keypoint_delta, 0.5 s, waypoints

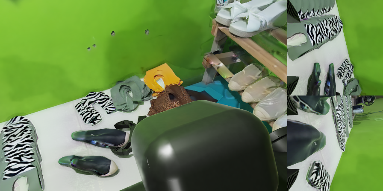R -142 782 429, -97 22 12, 13 0 99, 94. L -409 580 137, 3 58 81, 100 -2 -2, 94. Camera 805, 0 77 64, 100 0 0

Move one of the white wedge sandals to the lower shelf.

R564426488489488549527504531
